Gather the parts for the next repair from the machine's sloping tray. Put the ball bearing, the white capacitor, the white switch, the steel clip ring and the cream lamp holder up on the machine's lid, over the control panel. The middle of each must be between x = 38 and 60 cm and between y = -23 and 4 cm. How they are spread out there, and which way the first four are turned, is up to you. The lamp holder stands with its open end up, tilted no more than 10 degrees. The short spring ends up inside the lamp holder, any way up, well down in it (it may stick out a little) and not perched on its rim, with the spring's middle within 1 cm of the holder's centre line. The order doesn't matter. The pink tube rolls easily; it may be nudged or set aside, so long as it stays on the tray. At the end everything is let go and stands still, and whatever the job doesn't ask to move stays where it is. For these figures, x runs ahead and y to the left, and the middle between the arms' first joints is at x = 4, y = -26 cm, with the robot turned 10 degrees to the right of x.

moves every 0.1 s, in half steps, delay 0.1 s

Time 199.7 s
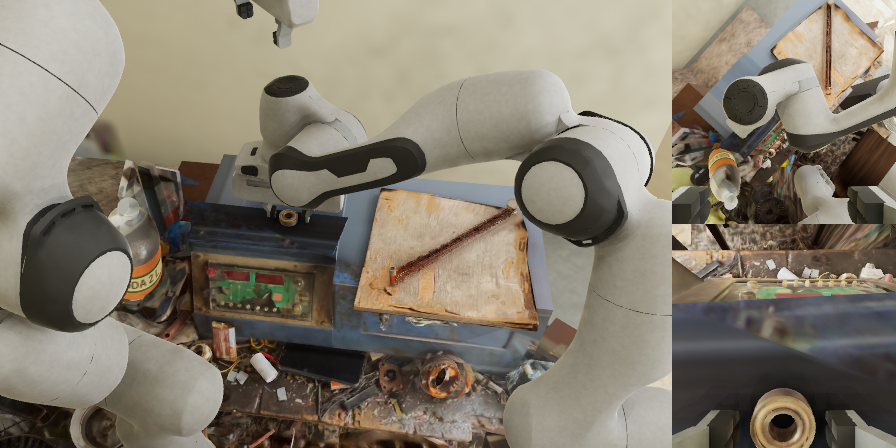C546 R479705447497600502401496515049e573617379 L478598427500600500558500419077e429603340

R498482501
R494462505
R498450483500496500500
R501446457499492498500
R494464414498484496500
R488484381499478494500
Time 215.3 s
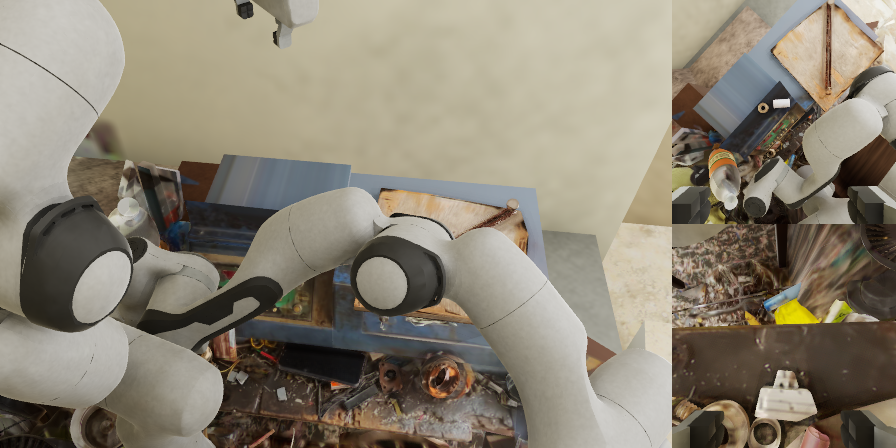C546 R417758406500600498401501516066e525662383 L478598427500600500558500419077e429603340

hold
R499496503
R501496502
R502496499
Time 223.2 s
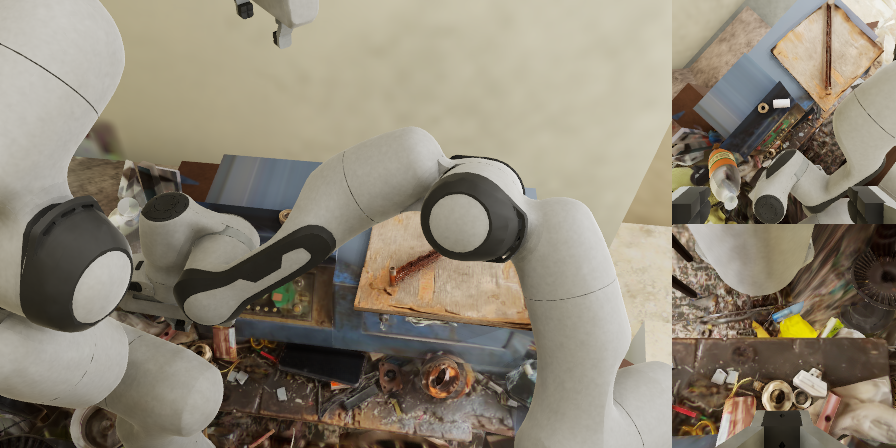C546 R432731403492600495401492513000e545635385 L478598427500600500558500419077e429603340

hold
R506508499502508504540
R508514498504514509540
R503530501509526518540
R501546502511534523528
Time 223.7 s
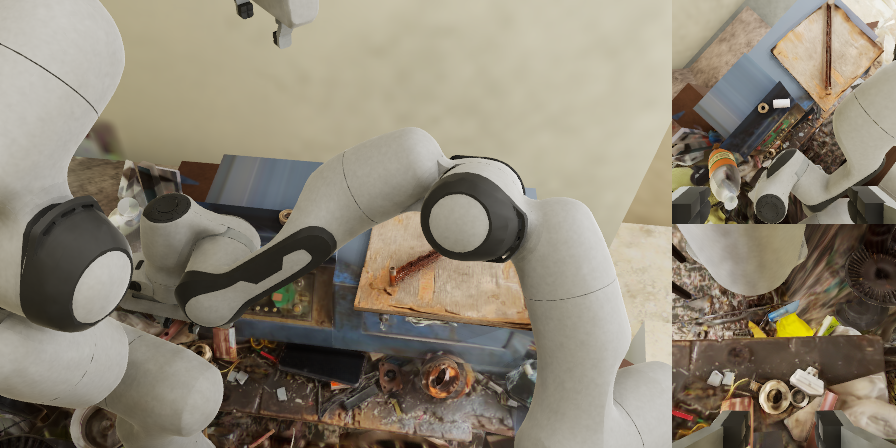C546 R430732403487599497403488519048e545636385 L478598427500600500558500419077e429603340

R499558503515542526516
R495562503519546529500
R478564506522548527500
R461562512525548528500
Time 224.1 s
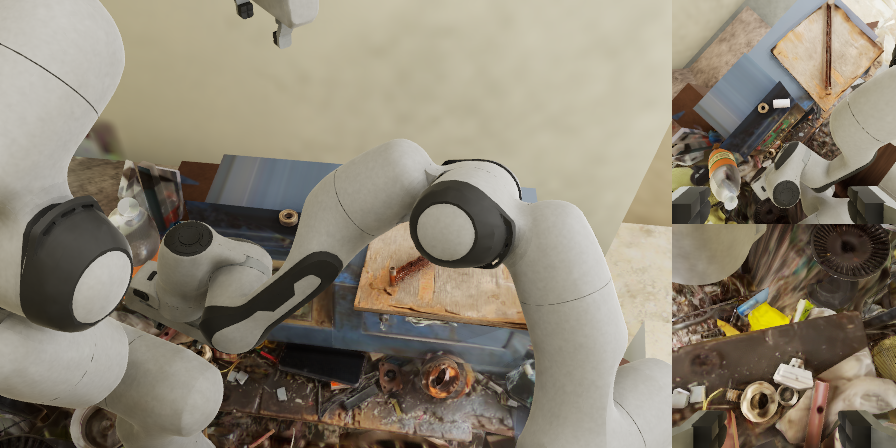C546 R427742405473596510412472538063e540637382 L478598427500600500558500419077e429603340

R458562514524546526500
R453562514523544524500
R458558514521536521500
R461552517518530518500
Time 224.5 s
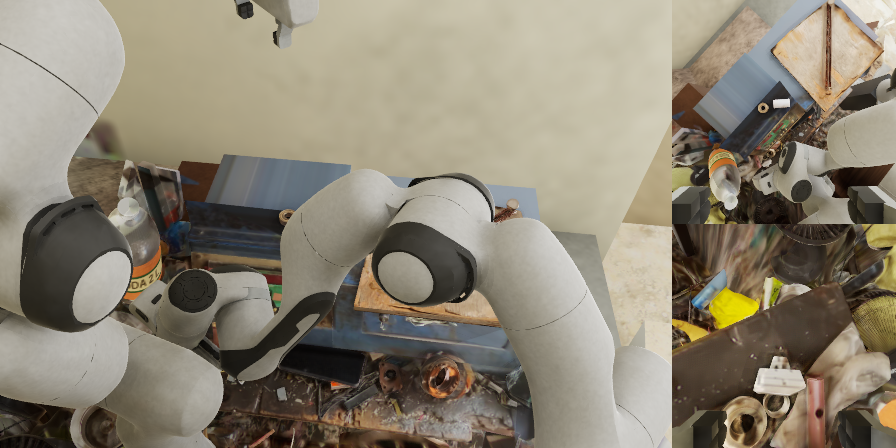C546 R423751405468591526425458551063e531641375 L478598427500600500558500419077e429603340

R476536514513522514500
R486524513510516511500
R494512514506510508500
R498502514504506507500
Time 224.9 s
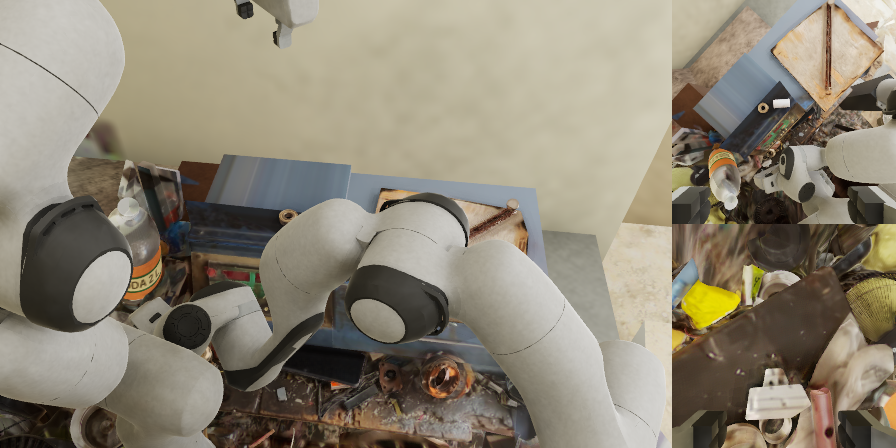C546 R420757405466587536433451556063e524645368 L478598427500600500558500419077e429603340

R498496514
R498496514
R499496512
R498496510
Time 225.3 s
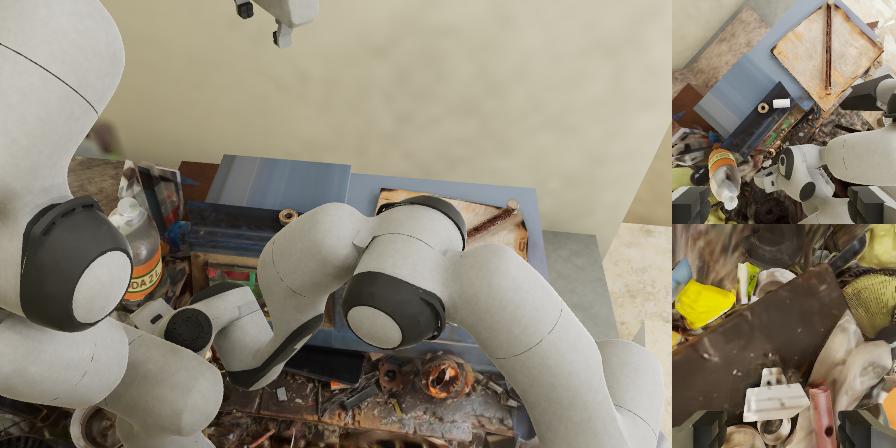C546 R420758405465586538435449556063e523646367 L478598427500600500558500419077e429603340

R499498507
R500500504
hold
hold
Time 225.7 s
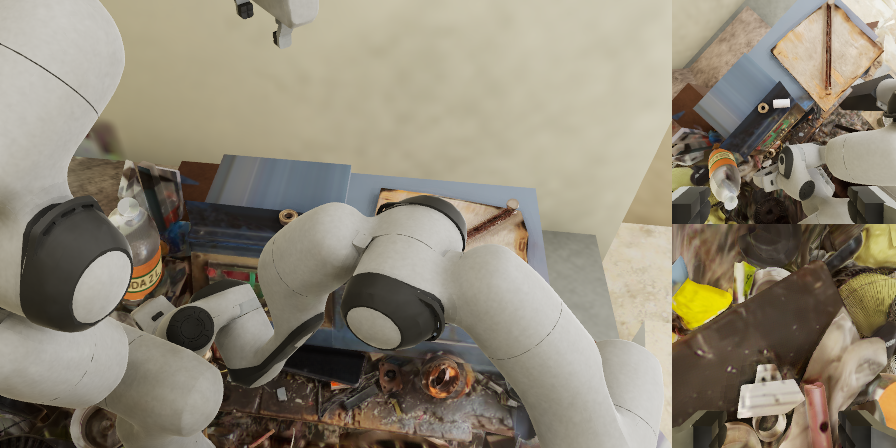C546 R420757406465585538435448556063e523646367 L478598427500600500558500419077e429603340

hold
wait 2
R492516506
R486532512503500501500
R484540512
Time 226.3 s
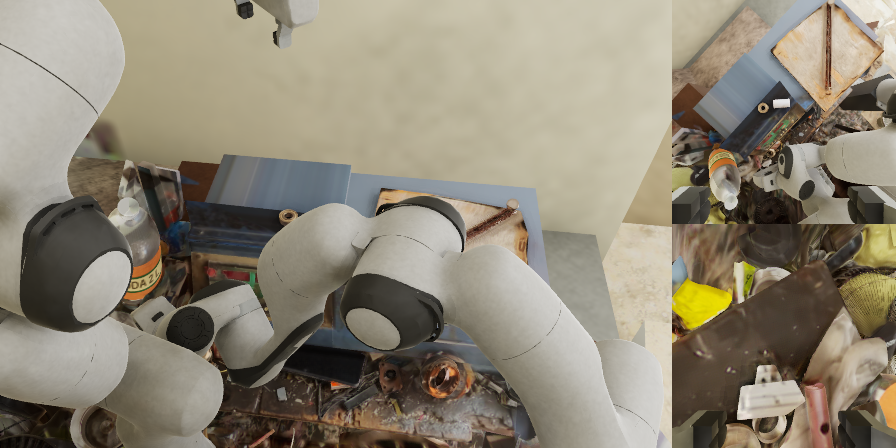C546 R419759407465585538436448556063e522647367 L478598427500600500558500419077e429603340

R484542512
R484536512
R484528512
R486518512
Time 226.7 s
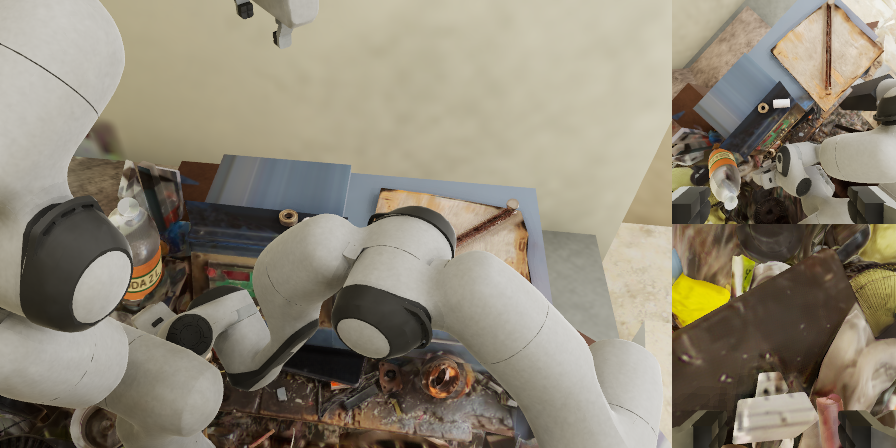C546 R418765408465585539435448556063e520652368 L478598427500600500558500419077e429603340

R489514510
R496508506
R501504502
R504500500
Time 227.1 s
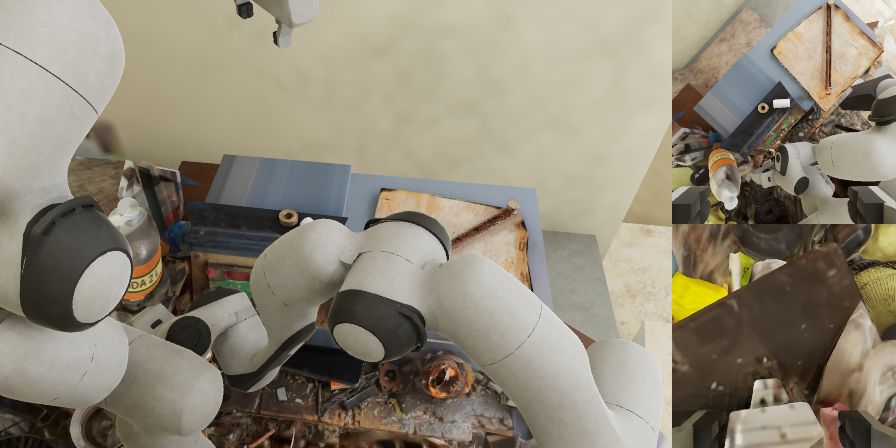C546 R417766409464585539436448556063e519654368 L478598427500600500558500419077e429603340

R506498499
R506498499
R506498499
R506498499
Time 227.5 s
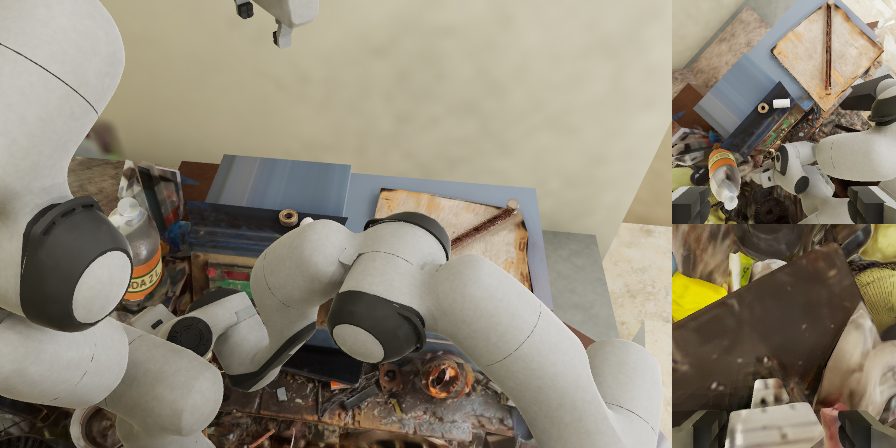C546 R417766409464585539436447555063e519654368 L478598427500600500558500419077e429603340

R506498499
R506498499
R506498499
R506498499
R505498497
R505498497
R505498497
R504496498
R504496500
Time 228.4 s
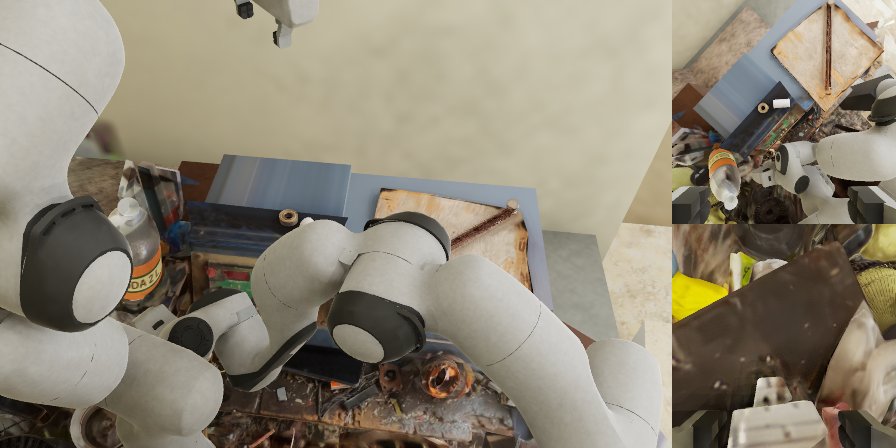C546 R417767409464585539436447556063e519654368 L478598427500600500558500419077e429603340

R503496501
R502496499
hold
hold
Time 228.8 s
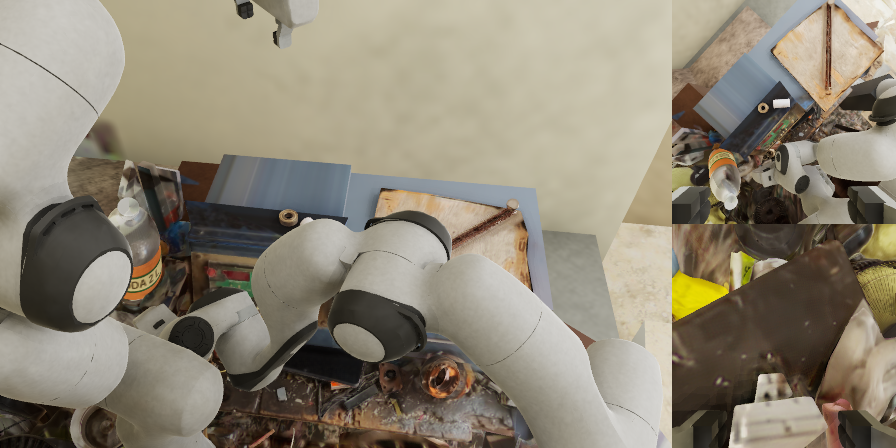C546 R418766409464585539436447556063e519654368 L478598427500600500558500419077e429603340

hold
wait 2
R498502501501500502495
R498500501501500502495
R498500501500500500493
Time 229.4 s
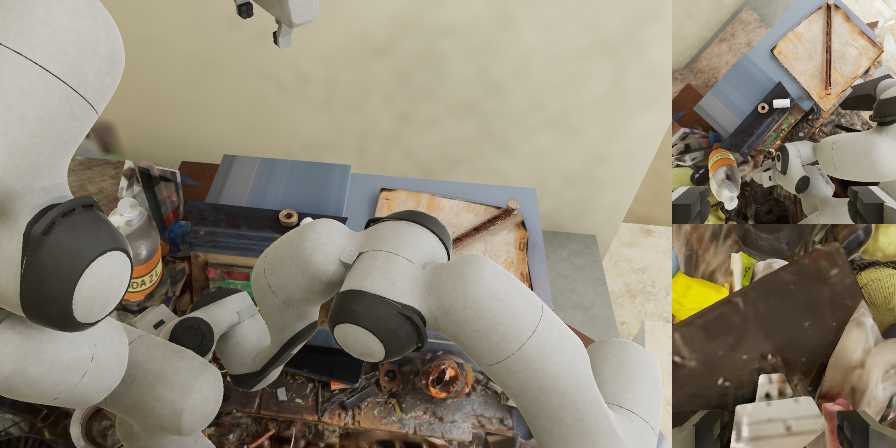C546 R418766409464585539436447556055e519654368 L478598427500600500558500419077e429603340

R498500501500500500493
R498500501500500500495
R498500501500500500493
R498502501500500500495
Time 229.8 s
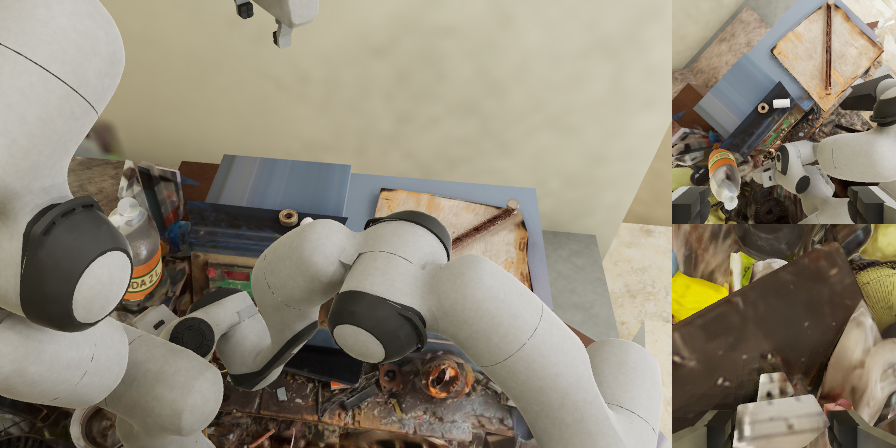C546 R418766409464585539436447556051e519653368 L478598427500600500558500419077e429603340

R498502501500500500495
R498502501500500500506
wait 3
R506494495
R514486488
R517474485496496500500
R517464485490494498500
R510462488489494496500
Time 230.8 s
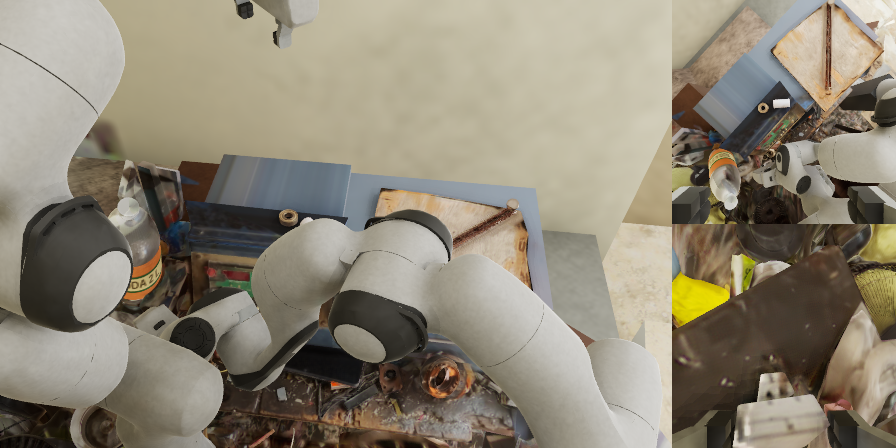C546 R418765408464585539436447555051e519652368 L478598427500600500558500419077e429603340

R504464494488494495500
R505476497491496495500
R508486498496498495500
R510494497497498495500
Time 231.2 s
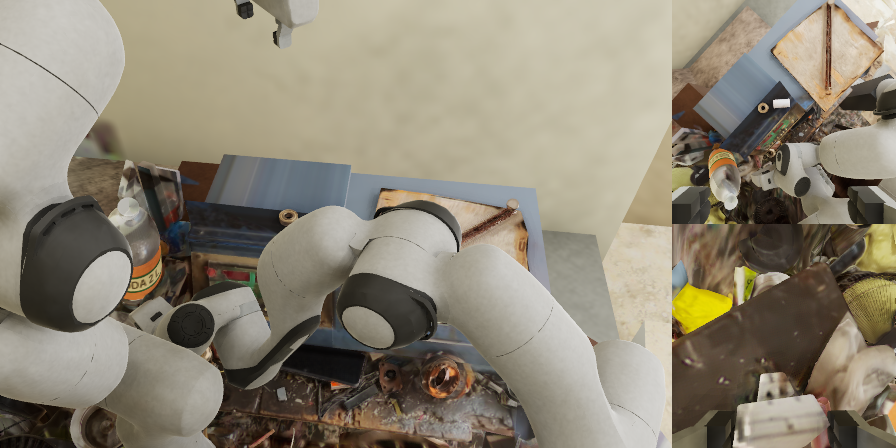C546 R417760407463586534435449556051e522650370 L478598427500600500558500419077e429603340

R511498495
R509496496
R510496497
R509494500
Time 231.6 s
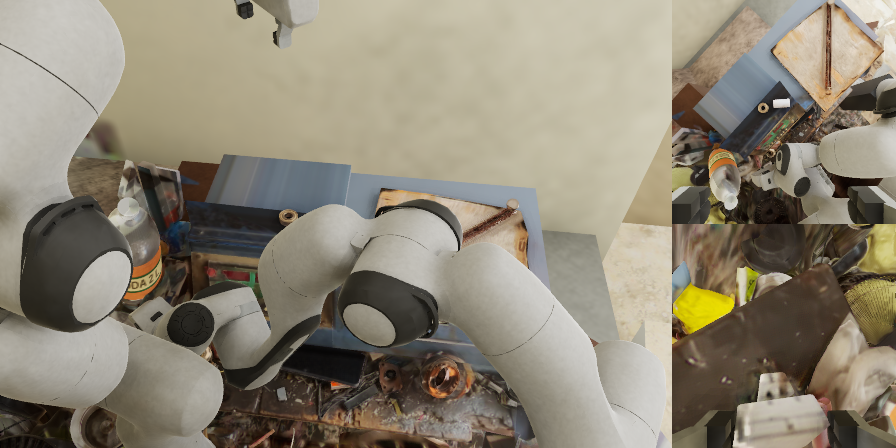C546 R418761407464587534434450556051e522649370 L478598427500600500558500419077e429603340

R507496501
R504496500
hold
hold
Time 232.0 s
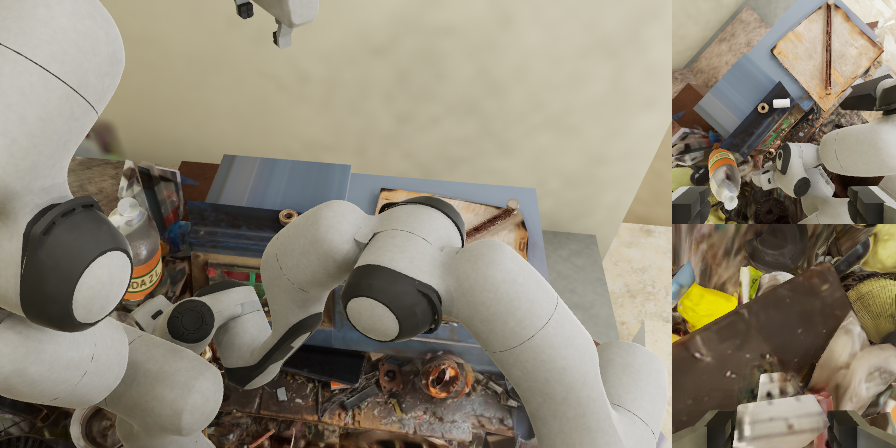C546 R419760407464587533433451556051e523648371 L478598427500600500558500419077e429603340

hold
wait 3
R513486500497500499500
R529470499496500497500
R551430500492498493500
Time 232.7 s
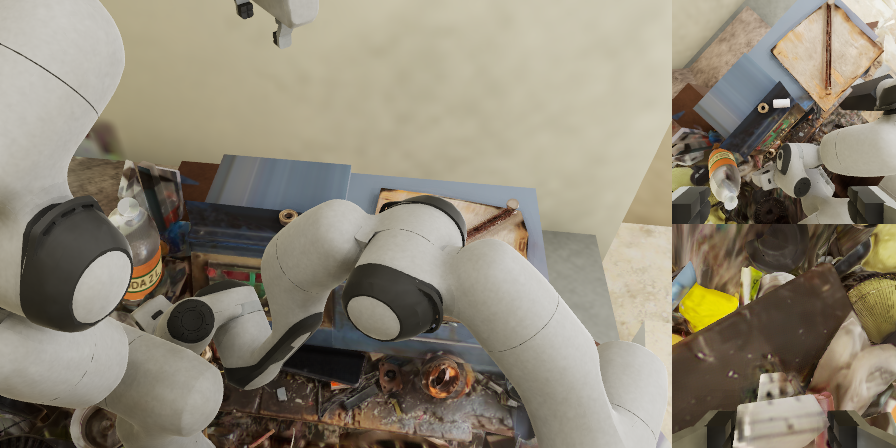C546 R419759407465588532433452557051e526646372 L478598427500600500558500419077e429603340

R568396502488496490500
R586364507484494486500
R599344507483492484500
R609338513480490486500
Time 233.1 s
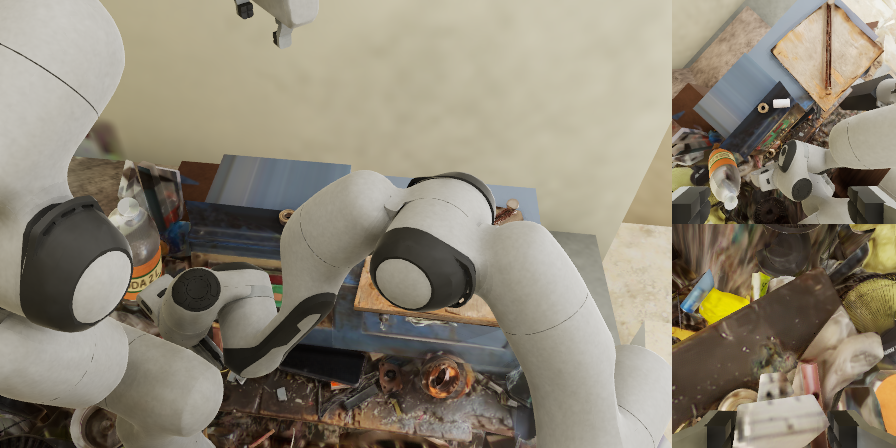C546 R428743408469592525429461559051e537635374 L478598427500600500558500419077e429603340

R612342519478490486500
R611348530475488490500
R606354544472486494500
R590360565470484497500
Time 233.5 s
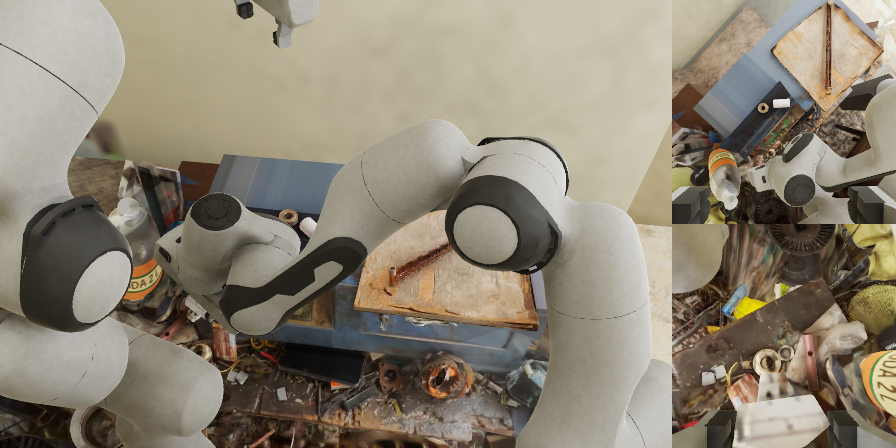C546 R442718412474596509424474560051e555621374 L478598427500600500558500419077e429603340

R575364581468482498500
R573386595465478502500
R573400603464474504500
R570432606466470508500
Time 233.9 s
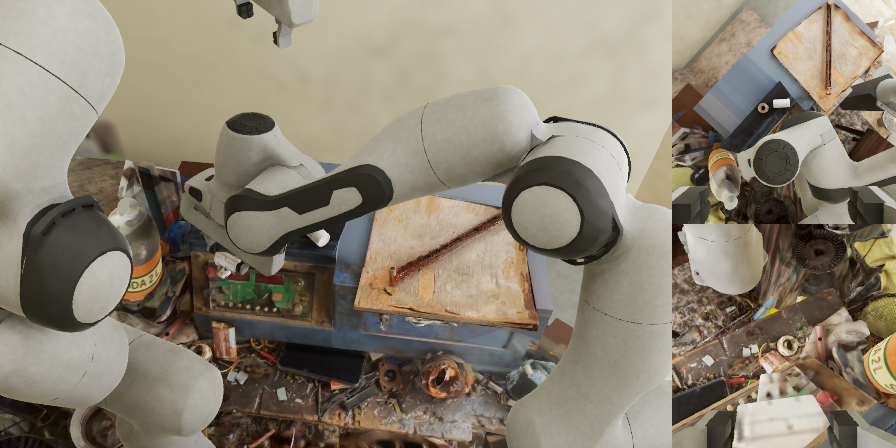C546 R455702421478597492418486555051e566615373 L478598427500600500558500419077e429603340

R565458606469470509500
R544492590476476510500
R525516574478480511500
R514532542484488508500
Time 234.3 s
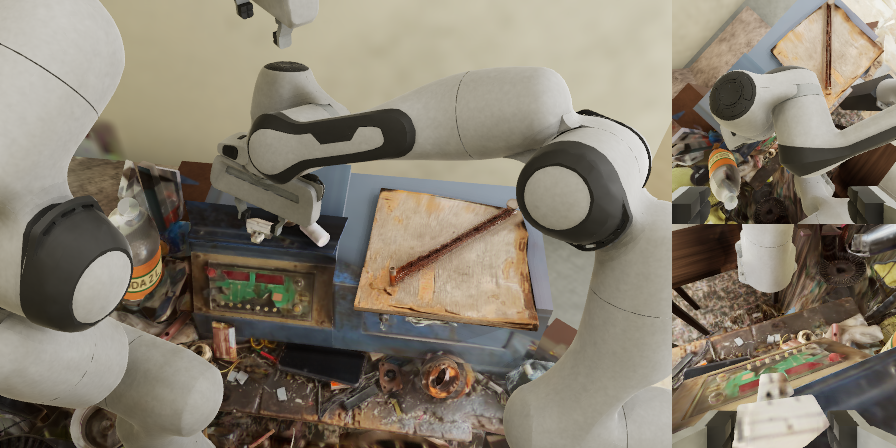C546 R468696435480595474410493542051e573617378 L478598427500600500558500419077e429603340

R512538521490494507500
R504530513495500504500
R500522513
R495510518
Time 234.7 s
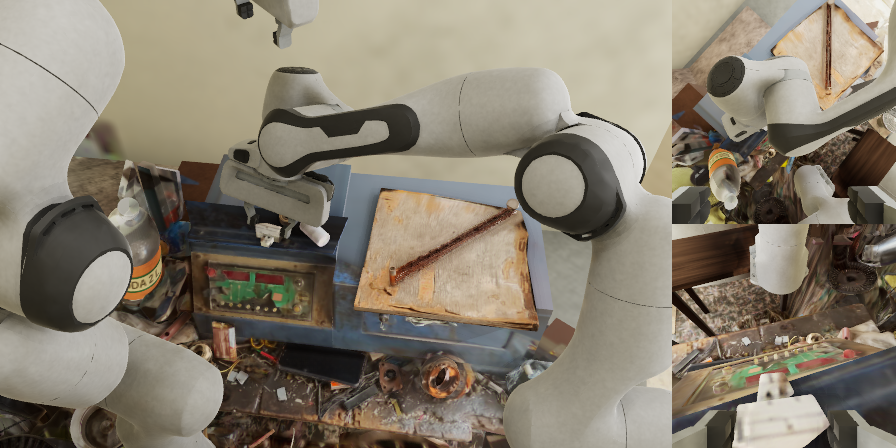C546 R470702435481593469408494539051e574620383 L478598427500600500558500419077e429603340

R491506522503504505500
R488504526503504505500
R487504529503504505500
R487504529503506505500
R487504529503506505500
R487504529503506505500
R487502529503506505500
R487502529503506505500
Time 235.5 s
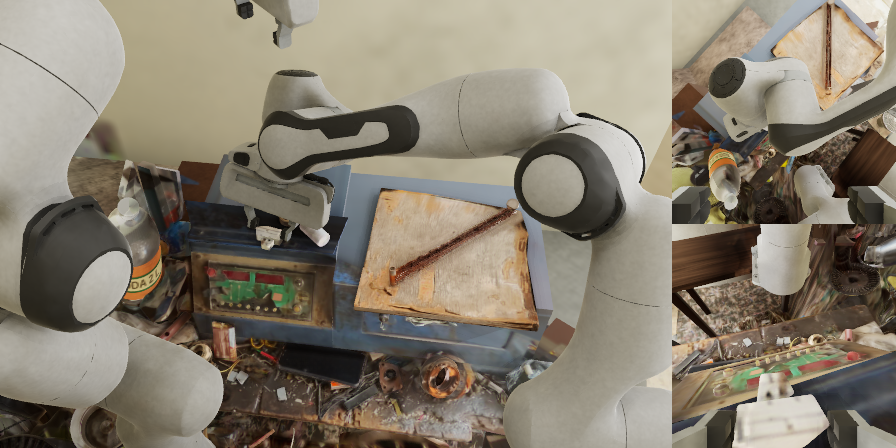C546 R470702435480593468408493539051e574620383 L478598427500600500558500419077e429603340

R491502527502504504500
R494504521
R495504513
R498502505
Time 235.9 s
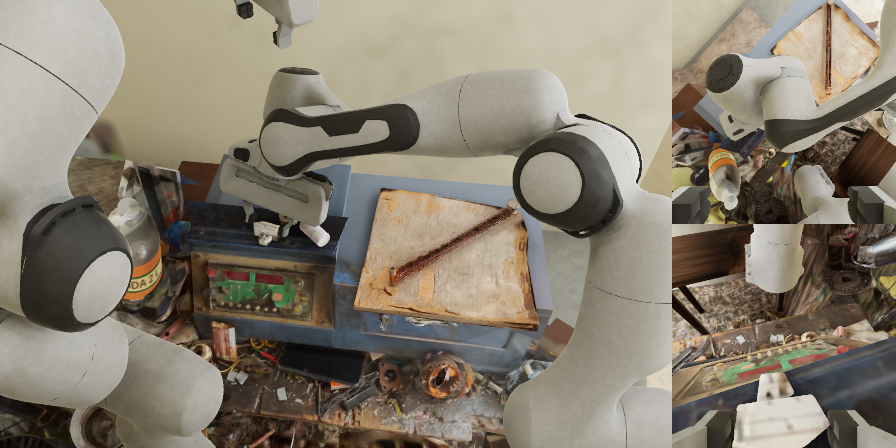C546 R469702438478592469409491539051e574622385 L478598427500600500558500419077e429603340

hold
hold
hold
hold
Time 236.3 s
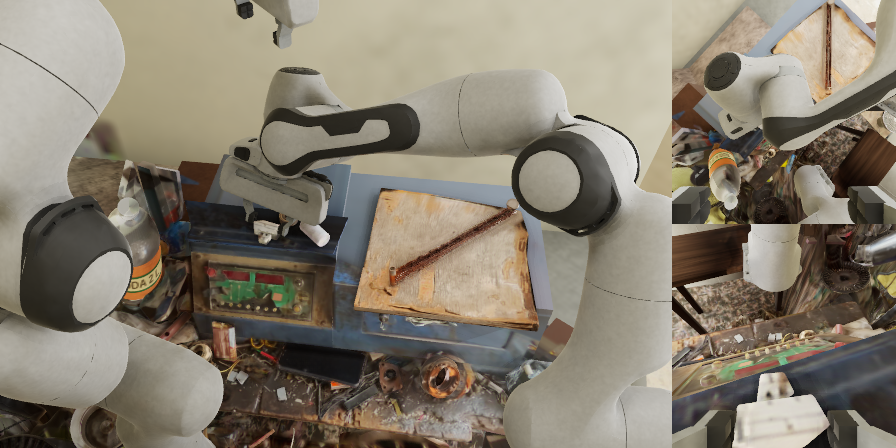C546 R469703438478592469409491540051e574622386 L478598427500600500558500419077e429603340

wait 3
R504498500
R504498500
R504498500
R504500500
hold
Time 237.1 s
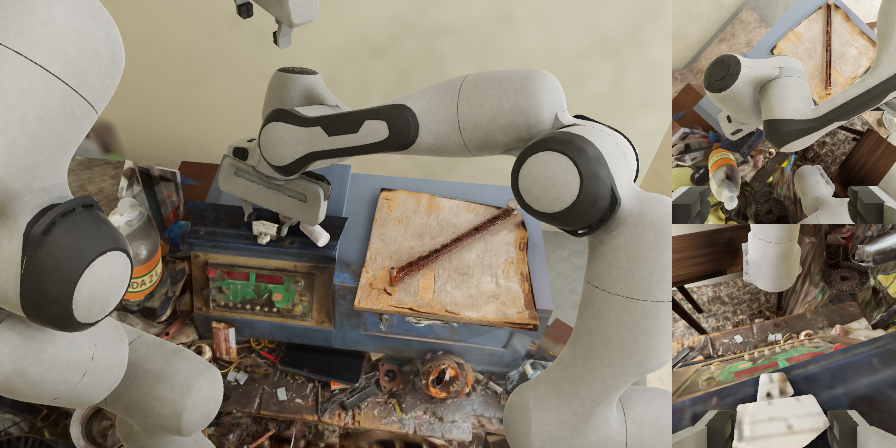C546 R468702438478593470409491540051e574622386 L478598427500600500558500419077e429603340

hold
hold
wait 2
R501502497500500500514
R501500497500500500512
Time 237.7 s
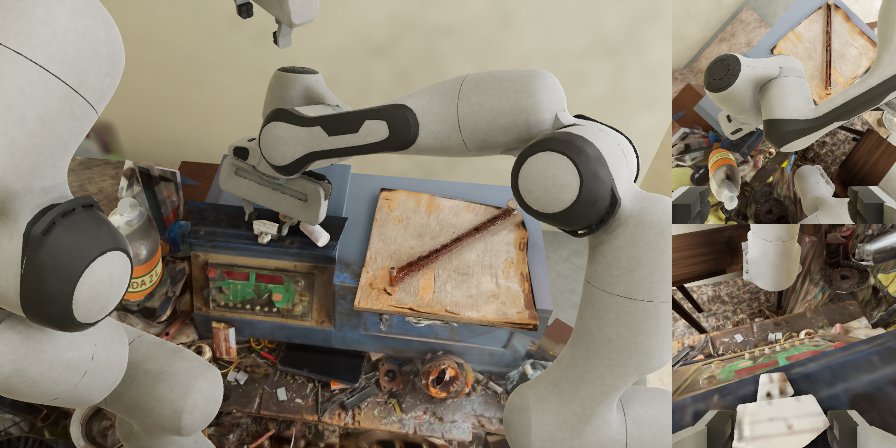C546 R469702438478593470409492540054e574622385 L478598427500600500558500419077e429603340

R502500499500500500508
hold
hold
hold
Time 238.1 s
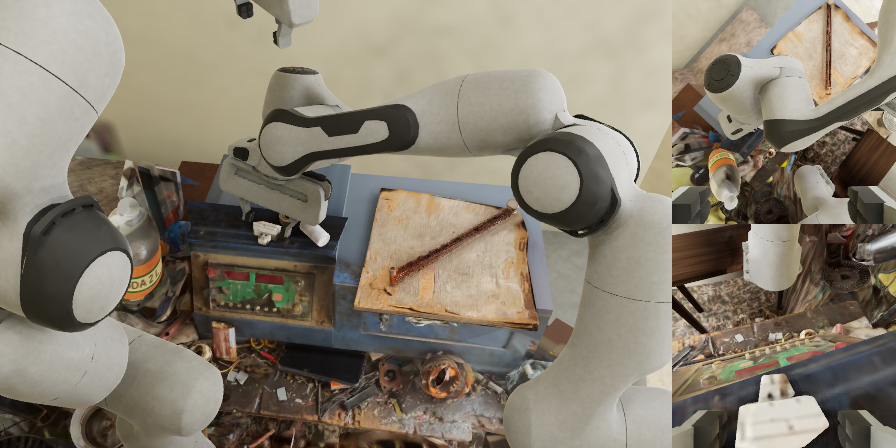C546 R469702438478593470409492540063e574622385 L478598427500600500558500419077e429603340

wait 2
R497482508
R497462517
R507446501504506500500
R519436484508512498500
R517442454518524496500
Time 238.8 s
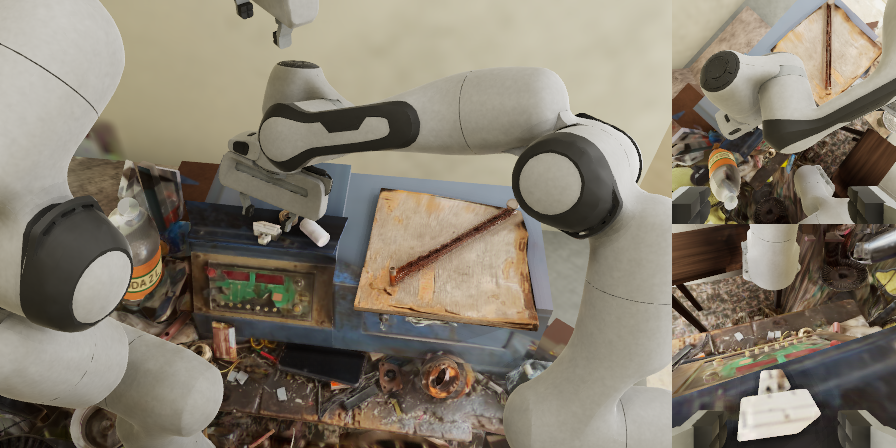C546 R469697439478593472410491542063e574619381 L478598427500600500558500419077e429603340

R515452430528534493500
R511462408539544490500
R511470395546550484500
R512486392547550482500
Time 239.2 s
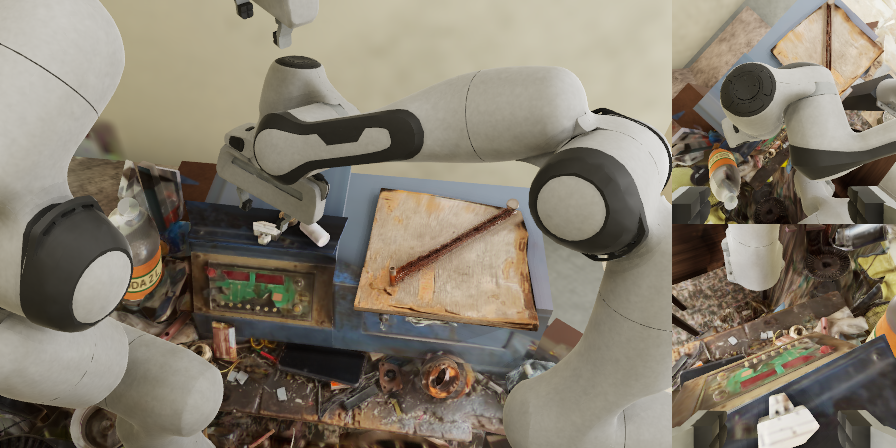C546 R468690429477597490418487556063e573611365 L478598427500600500558500419077e429603340

R510498397546548480500
R494532407541542484500
R478560415538534486500
R450598433526520494500
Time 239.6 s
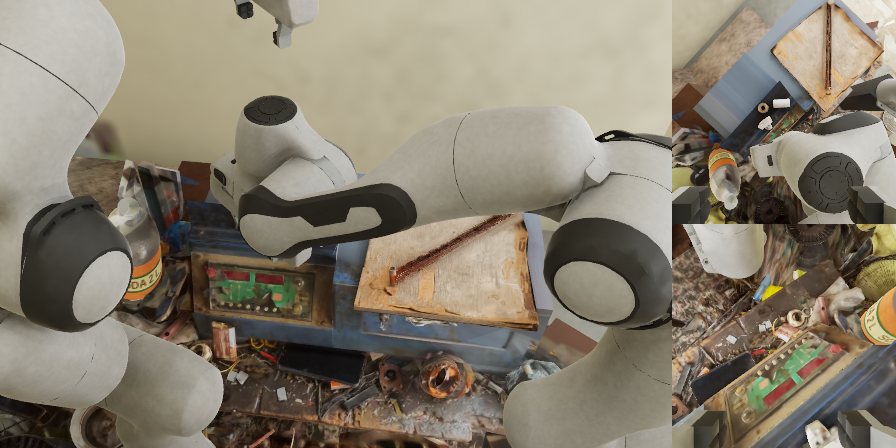C546 R468692414489598516430481569063e570605348 L478598427500600500558500419077e429603340

R448586458512510501500
R422610467502504508500
R406630472495500512500
R393656468493500512500
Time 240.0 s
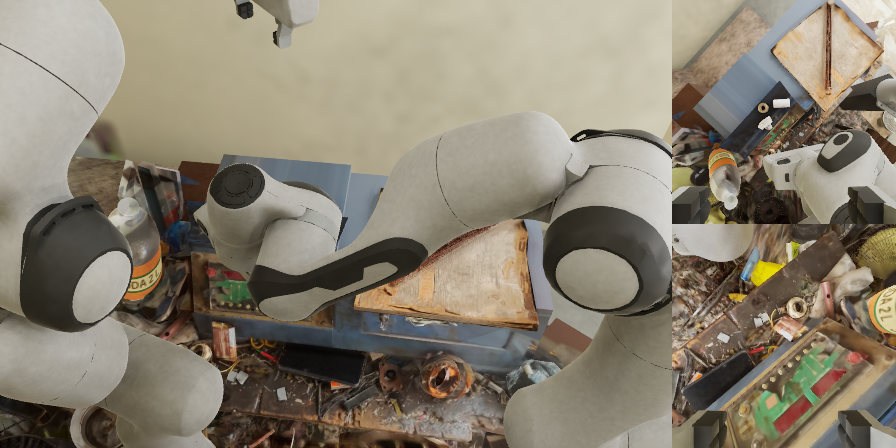C546 R462705407492596528433474569063e566609356 L478598427500600500558500419077e429603340

R386674467491506509500
R382680473492512506500
R378678493495522504500
R376674510498530501500
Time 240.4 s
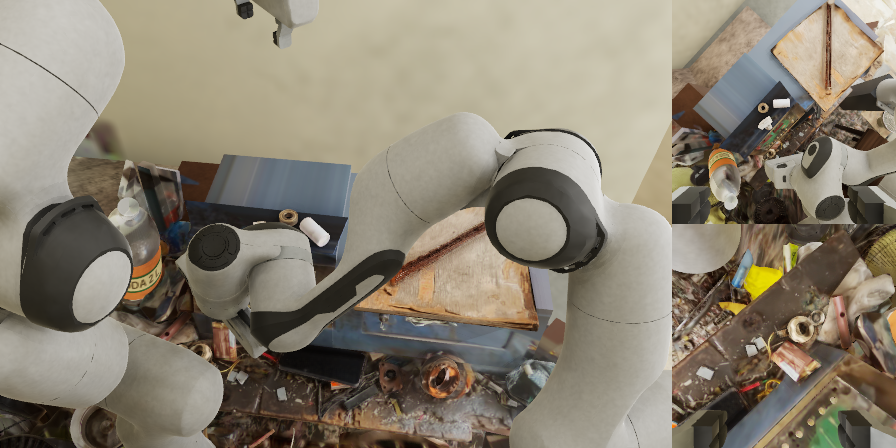C546 R452726403491596528435473571063e557619372 L478598427500600500558500419077e429603340

R381662529501538497500
R384652541501544493500
R399628543501542493500
R411610541502538495500
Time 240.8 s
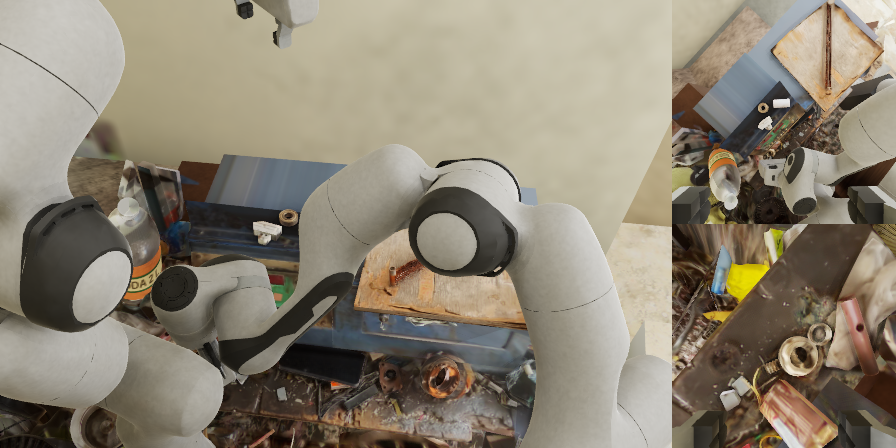C546 R437749405500596530450474583063e539637380 L478598427500600500558500419077e429603340

R435584532500528496500
R457566521501522497500
R472544511499514498500
R480530505500510500500
